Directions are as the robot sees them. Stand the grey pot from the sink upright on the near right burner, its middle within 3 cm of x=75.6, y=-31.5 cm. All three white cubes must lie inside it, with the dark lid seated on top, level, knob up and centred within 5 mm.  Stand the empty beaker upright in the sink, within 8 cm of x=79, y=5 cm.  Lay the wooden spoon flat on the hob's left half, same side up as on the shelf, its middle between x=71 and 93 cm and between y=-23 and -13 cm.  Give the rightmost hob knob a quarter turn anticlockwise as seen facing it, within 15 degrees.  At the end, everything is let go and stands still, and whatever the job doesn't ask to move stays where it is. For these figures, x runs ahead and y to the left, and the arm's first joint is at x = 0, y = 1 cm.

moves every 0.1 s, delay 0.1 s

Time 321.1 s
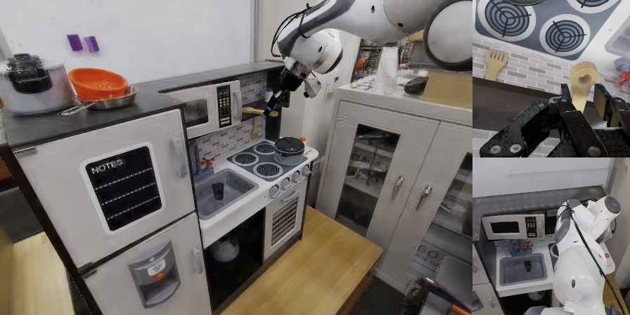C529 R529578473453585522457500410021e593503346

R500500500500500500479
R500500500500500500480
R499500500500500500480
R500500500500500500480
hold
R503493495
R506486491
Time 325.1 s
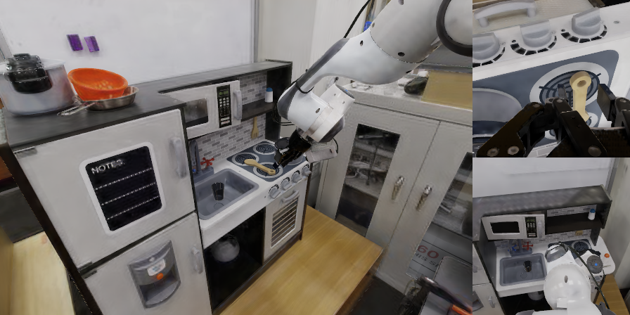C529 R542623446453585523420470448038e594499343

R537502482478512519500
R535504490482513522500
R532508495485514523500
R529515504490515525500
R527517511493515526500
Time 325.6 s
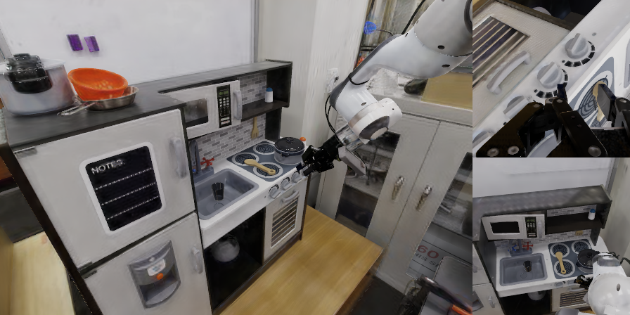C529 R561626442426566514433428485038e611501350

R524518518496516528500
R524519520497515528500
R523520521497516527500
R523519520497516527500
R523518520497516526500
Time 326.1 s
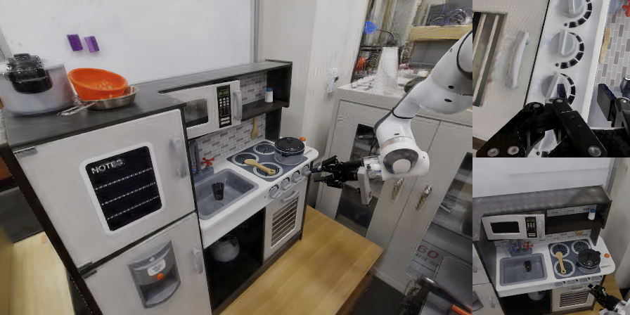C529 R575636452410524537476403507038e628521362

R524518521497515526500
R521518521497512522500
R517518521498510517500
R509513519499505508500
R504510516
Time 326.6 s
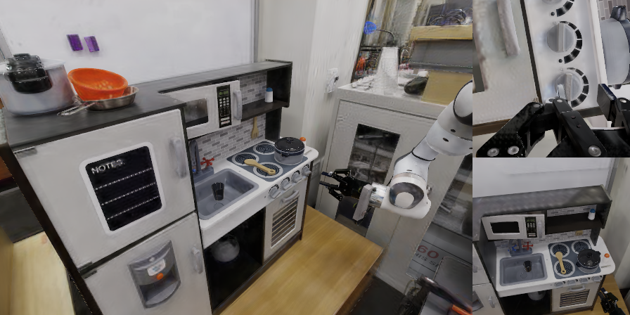C529 R586646462417496556513402511038e640542367

R500504509
R499502502
R499501497
R500500498
hold
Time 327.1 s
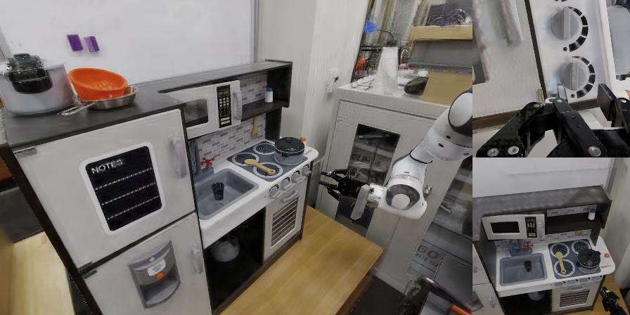C529 R586647465417496555513401512038e639547367

hold
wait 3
R491499505499500501500
R481498511
R475498517499500501493
R476500517499500500493
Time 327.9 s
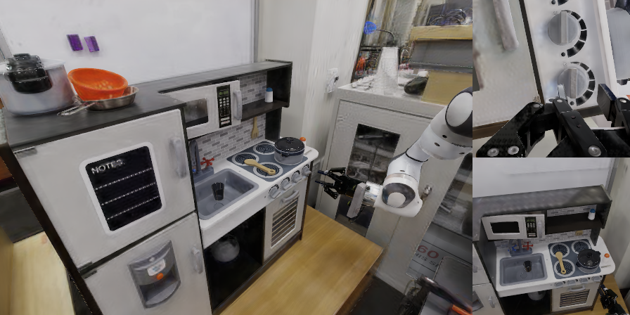C529 R579646468416496555514402513036e637547368

R485501513500501500486
R491501510500501500492
R497501505500501501472
R500500503500500501479
R501501502500501500481
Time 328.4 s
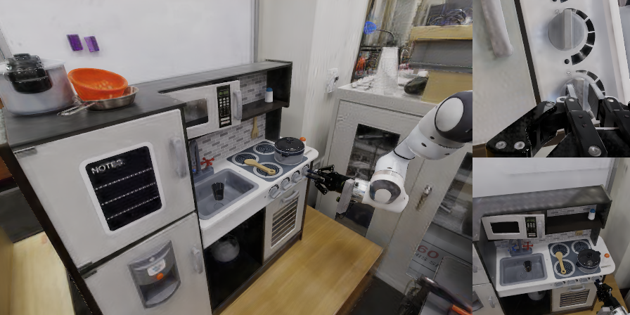C529 R574646471416496555514402514010e633549368

R501500502500501500491
R501500502500501500491
R501500502500501500491
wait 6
R501500502505500495491
R501501502510500490491
R501501502515500483491
R501501502518501479491
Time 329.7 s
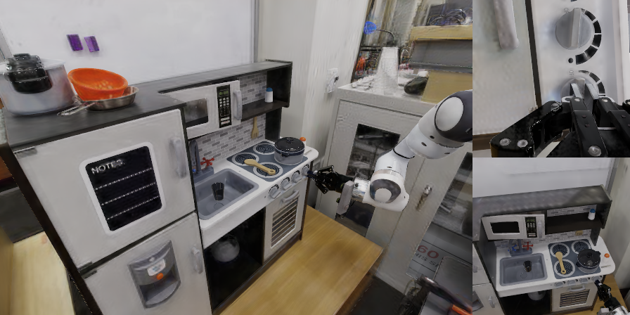C529 R574646471416499554500400499010e632547368

R501500502520501477491
R501500502521501477491
R501500502521501477491
R501499502521501477491
R500499502521501477491
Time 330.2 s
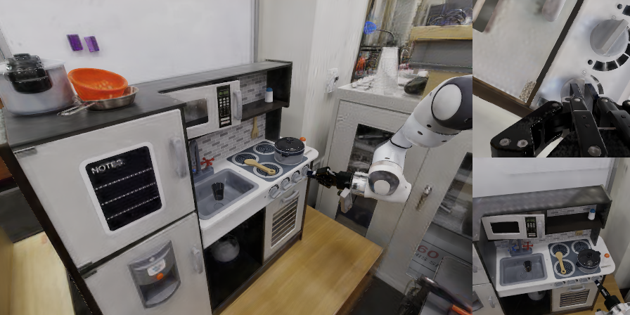C529 R574647472419514557459418461010e627539368

R500499501521501477491
R500498501521501478491
R500498501521501478491
R500498501519501481491
R499498501516501483491
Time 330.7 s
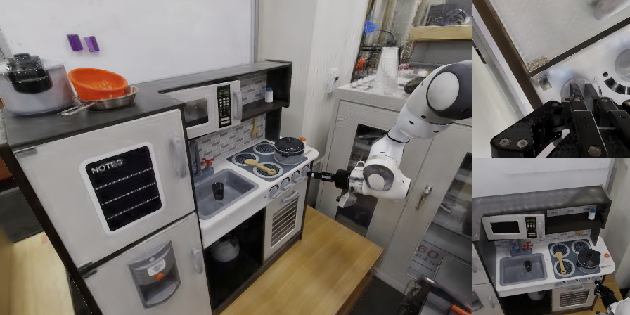C529 R575647472427523565432461437010e621533367

R499497500512500487491
R499497500509500490491
R499497500505499496519
R499497500502500500519
R499497500501499501518e490500499
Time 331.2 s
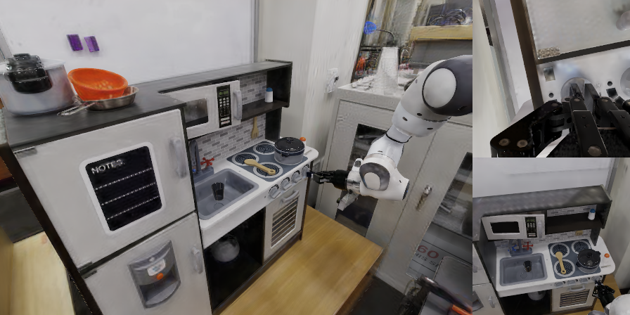C529 R575647472431524568428481433020e618530366

R500500499500500500508e488500499
R498500498
R498501499
R503500500
hold
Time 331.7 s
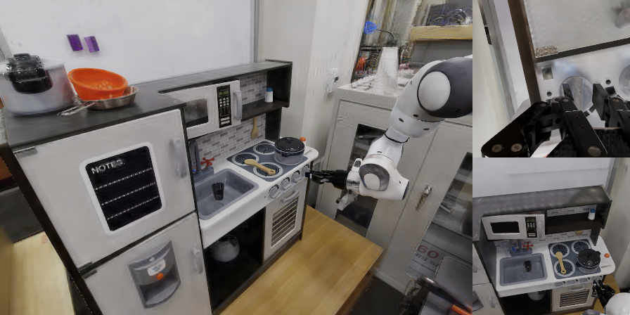C529 R576647472431524568428481434028e615530366

R497500499
R498500500
hold
hold
R508497491
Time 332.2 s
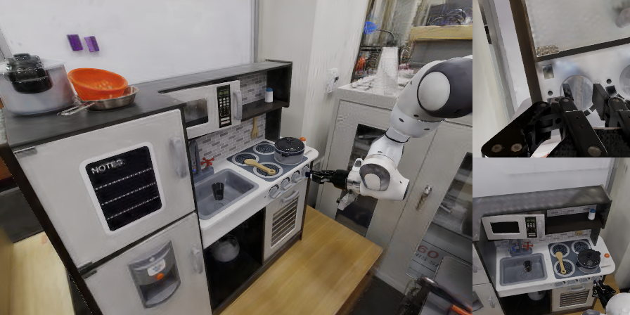C529 R575647472431524568428481433028e616529365

R517494483
R528489472
R531487469
R524490474e501481493
R515493482e494489495
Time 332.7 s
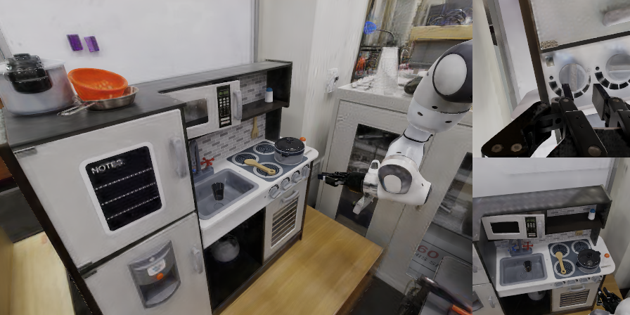C529 R588642461431523569428480434028e619522364

R502498492
R498500497
hold
hold
hold
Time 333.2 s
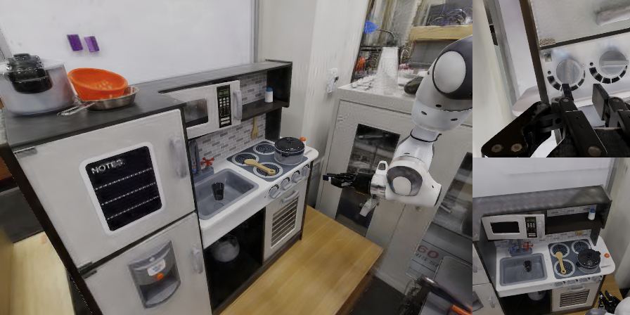C529 R589642459431524568428481434028e618520363

hold
hold
hold
hold
hold
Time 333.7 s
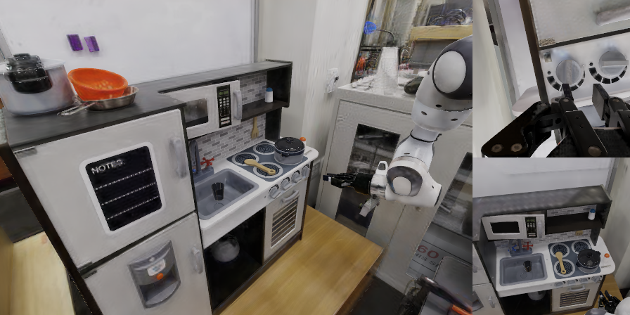C529 R588642459431524568428481433028e618520363

hold
hold
hold
hold
hold
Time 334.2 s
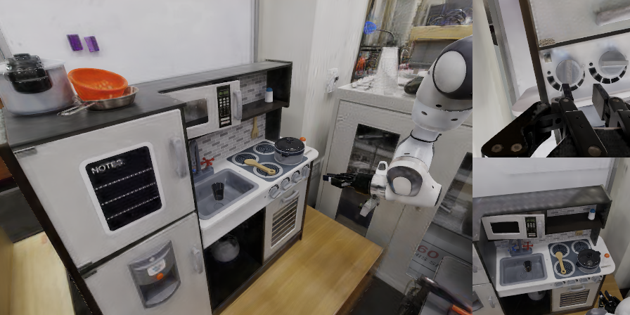C529 R589642458431524568428481433028e618520363

hold
hold
hold
hold
hold
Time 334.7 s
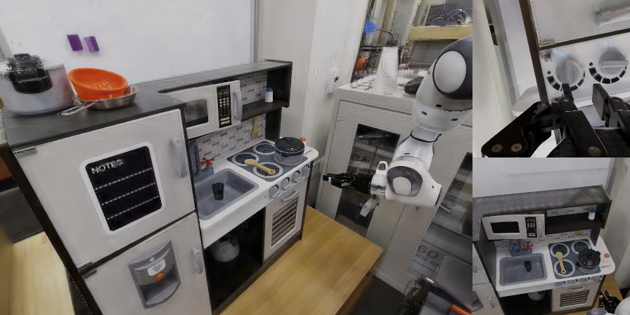C529 R589642458431524568428481433028e618520363

done
